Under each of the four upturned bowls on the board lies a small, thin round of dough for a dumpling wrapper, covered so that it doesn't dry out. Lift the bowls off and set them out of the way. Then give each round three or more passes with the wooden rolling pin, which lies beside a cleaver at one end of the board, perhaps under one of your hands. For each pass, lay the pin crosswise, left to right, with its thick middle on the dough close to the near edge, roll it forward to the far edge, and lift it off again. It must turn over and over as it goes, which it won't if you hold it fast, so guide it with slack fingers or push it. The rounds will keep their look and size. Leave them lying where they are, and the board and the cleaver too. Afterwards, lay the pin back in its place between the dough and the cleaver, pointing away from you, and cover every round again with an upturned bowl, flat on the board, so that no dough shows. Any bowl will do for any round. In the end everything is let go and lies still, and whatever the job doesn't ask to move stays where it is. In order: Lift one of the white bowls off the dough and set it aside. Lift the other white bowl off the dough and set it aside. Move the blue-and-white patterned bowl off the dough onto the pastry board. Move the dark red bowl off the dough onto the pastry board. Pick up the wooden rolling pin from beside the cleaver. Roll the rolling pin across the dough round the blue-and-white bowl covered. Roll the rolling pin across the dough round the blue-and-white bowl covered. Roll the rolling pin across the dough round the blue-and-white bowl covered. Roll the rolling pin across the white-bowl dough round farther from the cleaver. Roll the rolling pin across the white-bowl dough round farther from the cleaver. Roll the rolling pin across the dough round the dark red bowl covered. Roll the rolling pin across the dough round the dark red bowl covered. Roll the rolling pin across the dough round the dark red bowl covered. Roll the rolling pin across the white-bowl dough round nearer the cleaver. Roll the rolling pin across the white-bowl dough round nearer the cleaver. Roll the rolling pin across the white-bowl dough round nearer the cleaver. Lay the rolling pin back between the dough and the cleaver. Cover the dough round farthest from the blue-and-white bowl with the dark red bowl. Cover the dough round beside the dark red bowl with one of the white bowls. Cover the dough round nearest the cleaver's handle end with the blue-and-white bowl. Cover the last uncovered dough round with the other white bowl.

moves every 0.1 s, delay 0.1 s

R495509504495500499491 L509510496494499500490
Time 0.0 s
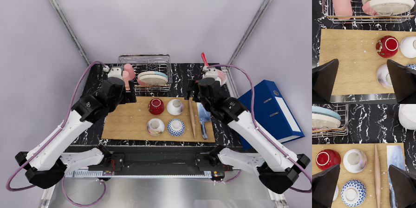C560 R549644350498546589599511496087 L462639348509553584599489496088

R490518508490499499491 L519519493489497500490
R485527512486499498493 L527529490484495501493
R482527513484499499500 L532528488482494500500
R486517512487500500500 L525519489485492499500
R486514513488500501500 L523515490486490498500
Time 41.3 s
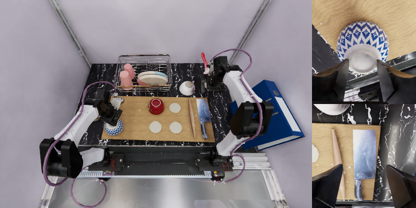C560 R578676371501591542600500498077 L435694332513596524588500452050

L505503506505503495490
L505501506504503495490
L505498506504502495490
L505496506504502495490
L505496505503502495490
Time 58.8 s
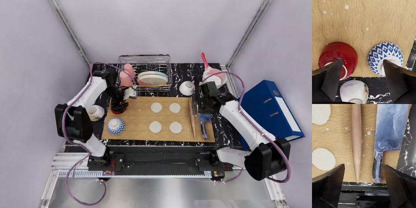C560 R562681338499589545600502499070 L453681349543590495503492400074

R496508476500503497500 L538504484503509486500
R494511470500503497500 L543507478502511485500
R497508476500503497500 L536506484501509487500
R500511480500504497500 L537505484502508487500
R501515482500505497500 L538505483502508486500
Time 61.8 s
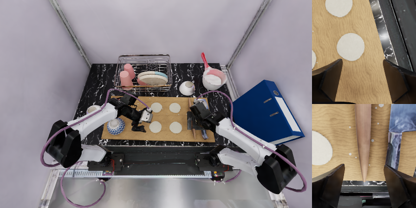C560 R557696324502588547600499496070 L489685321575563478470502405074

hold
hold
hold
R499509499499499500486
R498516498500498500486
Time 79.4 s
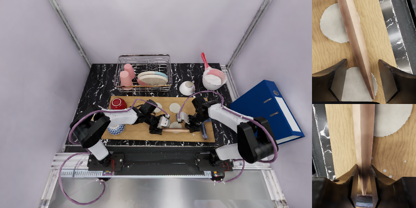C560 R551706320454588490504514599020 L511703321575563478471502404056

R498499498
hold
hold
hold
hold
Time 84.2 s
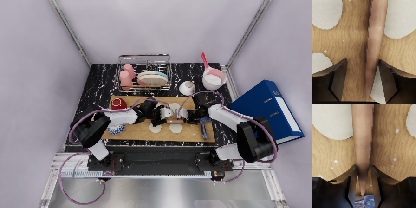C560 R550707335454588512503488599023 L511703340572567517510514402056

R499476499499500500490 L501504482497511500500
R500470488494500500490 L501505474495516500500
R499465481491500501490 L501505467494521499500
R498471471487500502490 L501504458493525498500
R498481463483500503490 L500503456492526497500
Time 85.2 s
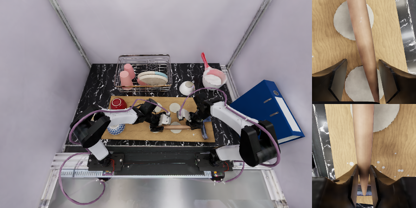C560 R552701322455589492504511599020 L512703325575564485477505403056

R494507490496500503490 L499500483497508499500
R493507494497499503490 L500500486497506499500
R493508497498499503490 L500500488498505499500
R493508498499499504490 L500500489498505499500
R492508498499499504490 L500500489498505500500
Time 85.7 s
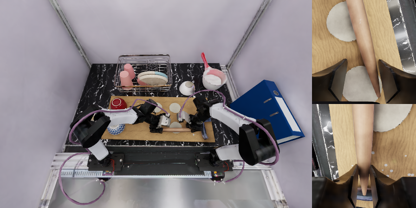C560 R553704320456589489505514599020 L511703324575563482474504404056

R492505498499499504490 L500500489498504500500
R492502499499499503490 L500500491498503500500
R493500499499499503490 L500500494
R494499499499499503490 L500500495
R494499499499499503490 L500500496
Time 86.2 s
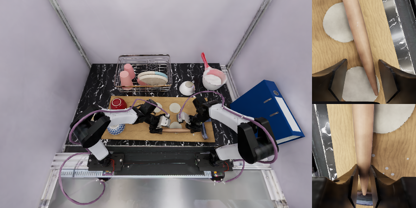C560 R553706319455589489505515599020 L511703322575563479472502404056

R494499499500499503490 L500500497
R494499499
R495499498
R497499498
R499499498
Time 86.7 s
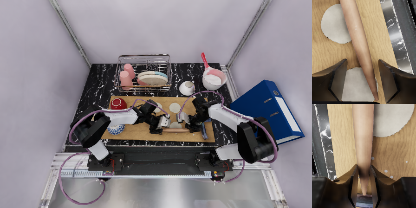C560 R551706319453587489503514599020 L511703322575563479471502404056

hold
hold
hold
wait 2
R500500500500500500514 L500500505501497500500
R500500500500500500510 L500500510502495501500
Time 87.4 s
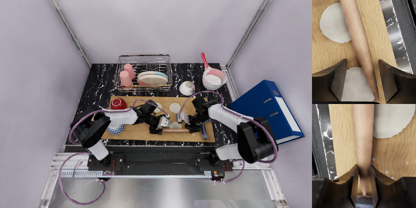C560 R551706319453587489503515599021 L511704321575563478471502404056

R500501506503500500509 L500500515503492502500
R501502512505500499500 L501500521505488502500
R501502520509500499500 L501499530507484503500
R502503526512500499500 L501498536508480503500
R503502530514500498500 L501497538508479503500
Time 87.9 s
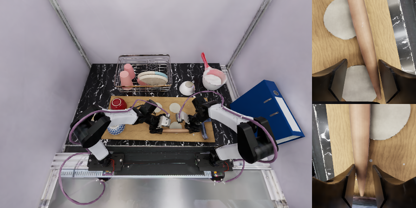C560 R550706321451587491503512599031 L511705324574566484477502403056

R504502531515500497500 L501495538508479502500
R506502529514500496500 L501494536508480501500
R507502526513500496500 L501493533508482500500
R508502523511500495500 L502493531507484499500
R509502521510500495500 L501492529507485499500
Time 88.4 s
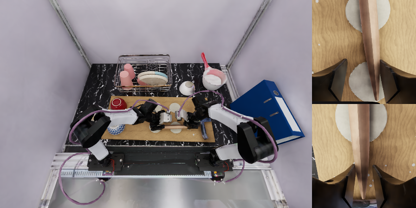C560 R548706328450586501503501600031 L510705331572569500494507400056

R509502521510500495500 L501492527507486499500
R509502521510500495500 L501492526506487499500
R509501521510501495500 L501492526506487498500
R509502517508501495500 L501492523506489498500
R510502514506501495500 L502492521506491498500
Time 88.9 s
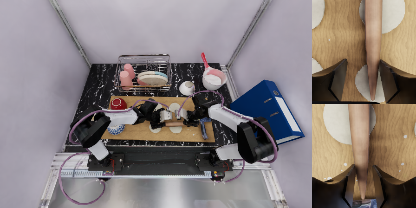C560 R548706332450586506503494600031 L510705335571569509503509401056

R510502511505501496500 L502493518505493498500
R510502510504501496500 L501493516504494498500
R510503510504501496500 L501493515504494498500
R509503509504501496500 L502493514504494498500
R508502508504501496500 L502494513504495498500
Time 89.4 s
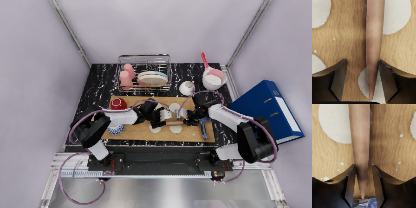C560 R549706333451587509503492600031 L510705337571569512507511401056

R506502505502500497500 L502495510503497498500
R504502503 L501496507
R502501501 L501497504
L500498502
L500499502
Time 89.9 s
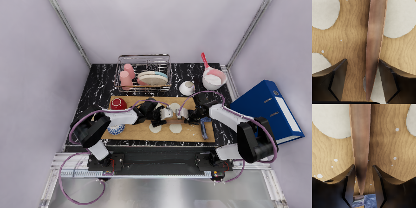C560 R551706335453588511503489599031 L511703339572568517510514401056

L500499502
hold
hold
hold
hold
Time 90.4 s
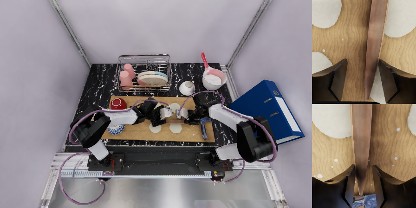C560 R551707335454588511503489599031 L511703340572568517510514402056

hold
hold
hold
hold
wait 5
R499499501
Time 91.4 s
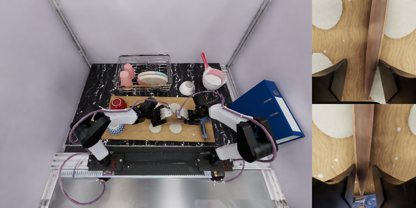C560 R551707335454588511503490599031 L511703340572567517510514402056

R499499501
R499499501501500500479 L500501493500500501508
R499500500500500500479 L500501487500500500508
R498486500500500500485 L496496482499501500506
R497472500500500500490 L492492479499502500500
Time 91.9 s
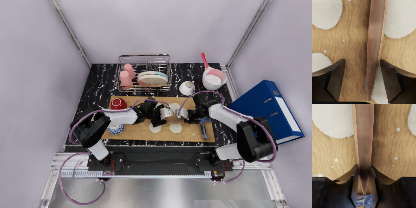C560 R551707335454588510503490599020 L511703340572567517510514402063

R485470494497500500490 L478492473497507500500
R475473488495501501490 L464498467494511501500
R469482480492500501490 L457506464492515502500
R466491476489502500490 L452512465491517503500
R464494477488503500490 L451515464491520503500
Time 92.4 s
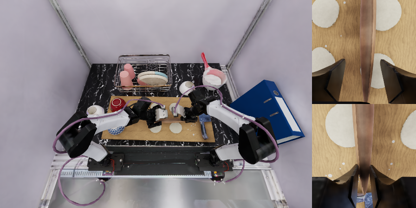C560 R544698333453588505501494600020 L504695335576563512504515401063

R464498480488504500490 L455517462491520503500
R463499479487504500490 L454518462490522502500
R463499480487504500490 L456517462490522501500
R462497480488504501490 L457516463489522500500
R467503483490503502490 L467517465490519500500
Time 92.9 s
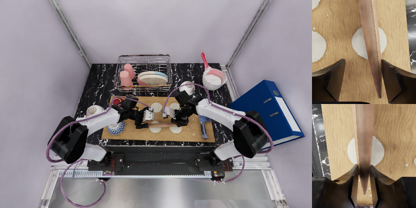C560 R530698326455589493501508600020 L488696331577564497487510401063

R474507485491503502490 L478516468491516499500
R480511488493502502490 L488516473492513499500
R481510492495502503490 L491514477493510499500
R484508496498501504490 L494512480493507499500
R487507498500501504490 L496510482493505499500
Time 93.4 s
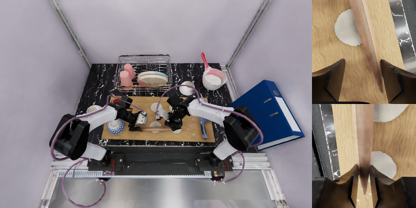C560 R523702321456589486504518598020 L481700327575564485474508404063

R491508499500500504490 L497510483493503499500
R493510498500500503490 L497511483492502500500
R495513496 L496511483492502500500
R497514494 L496512483492502500500
R498511493 L496511483492502500500
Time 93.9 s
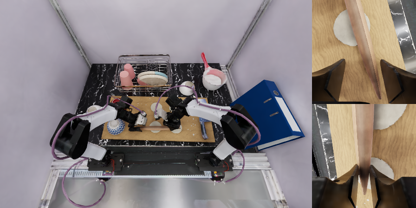C560 R521704323454588487505517598020 L481701326575564484472509405063

R498508493 L497511483492501500500
R497505494 L497510483492501500500
R497505494 L497510482492501500500
R498505493 L497509483492501500500
R498504494 L497507487494501500500
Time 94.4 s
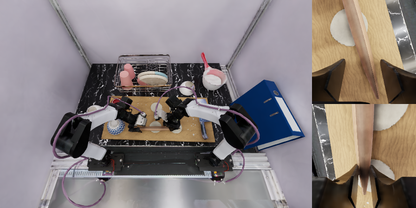C560 R521705322454588487505517598020 L481702325575563481471507405063

R499502496 L498503492496501500500
L499501495
L499501497
hold
hold
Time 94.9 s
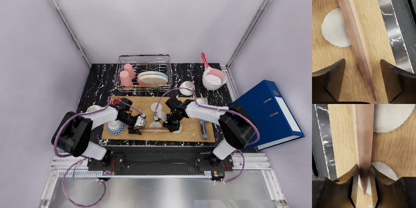C560 R520706321453587486504518598020 L480703322575562478470503405064

hold
hold
hold
R501500500500500500514 L500501505501498501492
R501500500500500500511 L499501509502496502492
R500501505503500500509 L499501514503494502494
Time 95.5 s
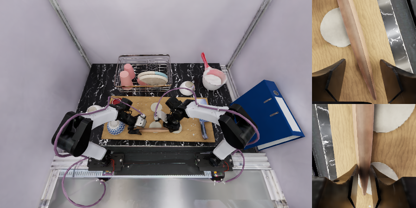C560 R520706321453587486504518598026 L480703322575562478470502405059

R501502511506500500500 L499502520504491503500
R501502520510500499500 L499502527506488504500
R501502527514500499500 L498502533507485505500
R503502532516500498500 L498501536508484505500
R503502533517500497500 L498500537508484505500
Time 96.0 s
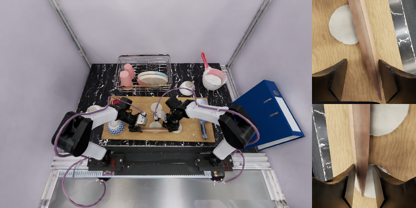C560 R519706323451587490503514599031 L481703326576563485477504403056

R505501532516500497500 L498499534508485504500
R506501529514501497500 L498498531507487504500
R507501527513501497500 L497498528507488503500
R508501525512501497500 L497497526506489503500
R508501524511501496500 L498497526506489502500
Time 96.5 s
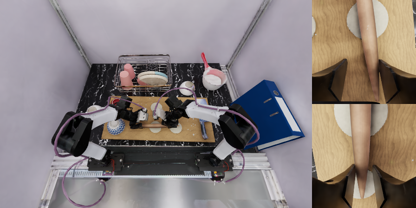C560 R518706330451587499502502600031 L481704333575566496488507401056

R508501521509502496500 L498497522506491502500
R508501521509502496500 L498497522506491502500
R508500521509502497500 L498497522506491502500
R508500520508502497500 L498497520506492502500
R508501518507502497500 L498497518505493502500
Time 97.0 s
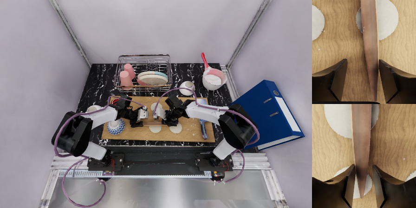C560 R518706333451587504502496600031 L481703336575566501494509401056

R508501515506502497500 L498497516505494502500
R507501514506502497500 L498498515505495502500
R508501513505502496500 L498497515505495502500
R508501513505502496500 L498497515505495501500
R507501511504502497500 L499497513504496501500
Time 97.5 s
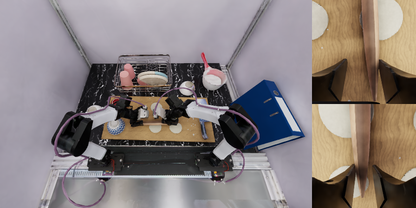C560 R519706334452587507502494600031 L480703338574567504496510401056

R504501508503501498500 L499497510503497501500
R501500504 L500498506
R500500502 L501498503
L502497502
L502497501
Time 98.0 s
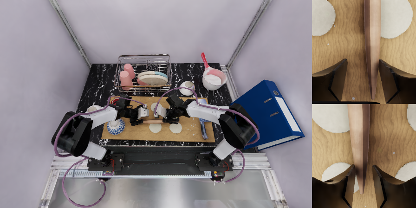C560 R521706337454588510503490599031 L480704340573568508500512401056

L502497501
L502497501
R498499500 L502497501
L502497501
L502498501
L501498500
R498498500
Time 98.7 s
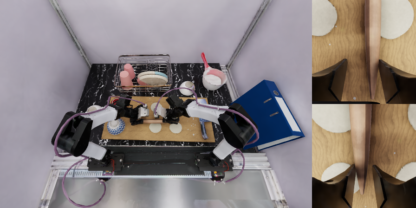C560 R521707337454588510503490599031 L480703341573568509500513401056

R499499500
R498499500
R498499500
R498499500
hold
R499499500
R499499500500500501479 L500501494499503499500
R499499500500500501479 L500502488498506499500
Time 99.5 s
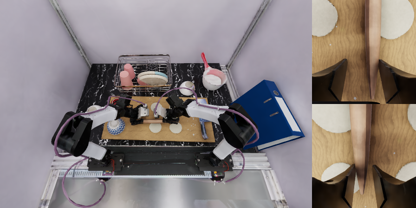C560 R521707337454588510503490599028 L480703341573568509500513401056

R499486499500500500485 L500502485498507499500
R499473499500500500491 L501502483497508499500
R499467488494500501491 L500502475495511498500
R500467476489500501491 L500503467494515498500
R503476459482500501490 L500501460492518496500
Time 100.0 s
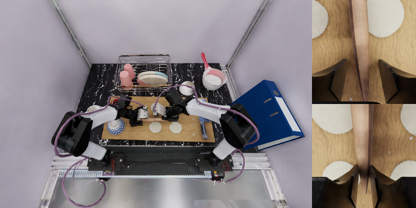C560 R519701337454589508503493600020 L479704336573568500491510401056

R504485450478500501490 L500499457492519495500
R503491453479500501490 L500498462493517495500
R502499460483500501490 L501497469494513495500
R499504468488499502490 L501497476495510495500
R499508473490499502490 L501496482496507496500
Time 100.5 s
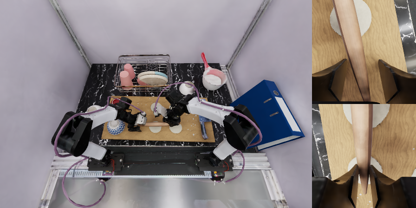C560 R521699327454589493505511599020 L479704326574566485476504403056

R501510476492499501490 L501497485497505496500
R501512480494499501490 L501497488497504497500
R500512485495499501490 L501497491498503497500
R500513487496499501490 L501497492498502498500
R500513488496499500490 L502497493498502498500
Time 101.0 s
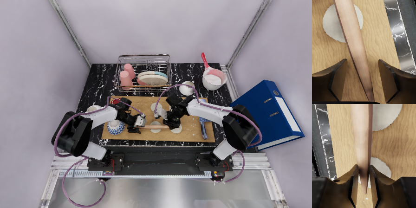C560 R520701324453588489505515599020 L479704324574564481472503404056

R501515487496499500490 L502497493498501498500
R501515487496499500490 L501498495
R501512487496498500490 L501498496
R501509488496498500490 L500500497
R501506488497498500490 L499501497
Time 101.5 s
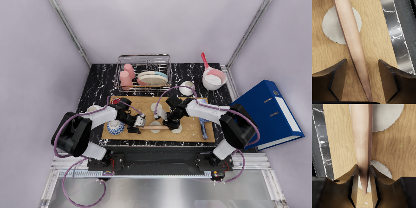C560 R520704324453587489505516599020 L479703323575563479471503404056

R501505488497498500490 L499502498
R501505487497498500490 L499502498
R502505487496498500490 L499502498
R502504488496499499490 L499502498
R501502492 L499502498
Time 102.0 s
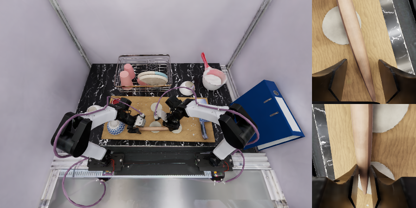C560 R520706322453587487504517598020 L479703323575562479471503404056

R501500495 L499502498
R501500497 L499502498
R502500498 L499502499
hold
hold
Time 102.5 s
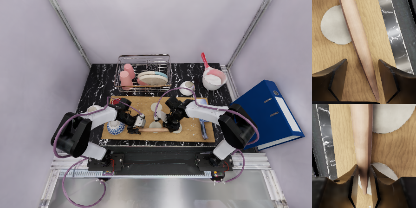C560 R520706321453587485504518598020 L479703322575562479471502404056

hold
hold
hold
hold
hold
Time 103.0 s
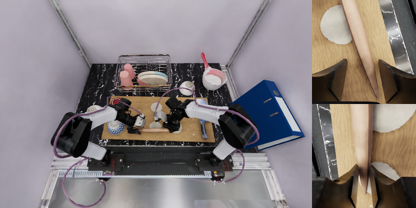C560 R521706320454587485504519598020 L479703322575562479471502404056

R500500501501500501514 L500501505501498501500
R500501501501500501511 L500502509501497501500
R499501507504500501509 L500502514503494502500
R499502513507500500500 L499502519503492503500
R498502522511500500500 L499503525504489504500
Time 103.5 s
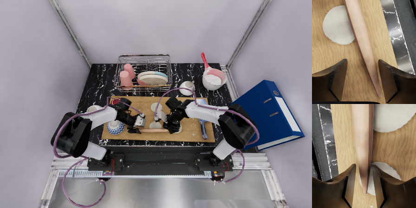C560 R520706320453587484504520598031 L479703323576562481473503404056

R499502529515500500500 L497503530506487505500
R501502534518500499500 L498502534507486505500
R501502534518499498500 L497501534507485504500
R503502532517500498500 L497501531506486504500
R504501530515500498500 L497500528505487503500
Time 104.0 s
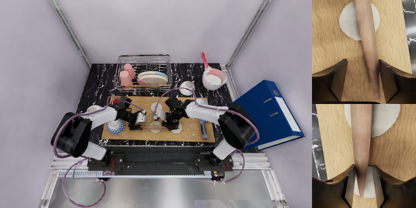C560 R519706326452587494503509600031 L480703330576565492483507402056

R504501527514500498500 L496500525505489503500
R505501525513501497500 L496500523505490503500
R505501525512501497500 L496500522505490503500
R506501521510501497500 L496500519504492502500
R506500521510501497500 L496500519504492502500
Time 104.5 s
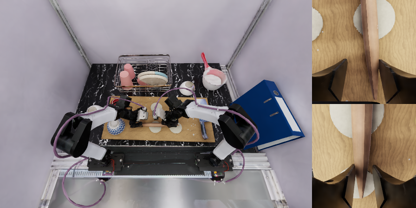C560 R518706331452588502502499600031 L480703336575566501492510401056

R506500522510502497500 L496499519504492502500
R506500520509502498500 L495500518504492502500
R506500518508502498500 L495500516504493502500
R506501516507502498500 L495500514503495502500
R506501514506501498500 L495501512503495502500
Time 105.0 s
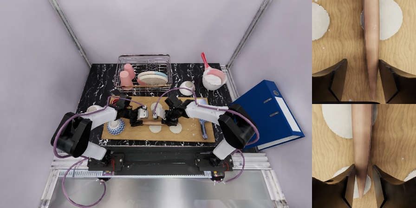C560 R518706333452588505502496600031 L480703338575566504496511401056

R506501514506501498500 L495500512503496502500
R506501513506501498500 L496500512503496502500
R506501512505501498500 L496500510502496501500
R504501507504501498500 L498500508502497501500
R502500504 L499500505
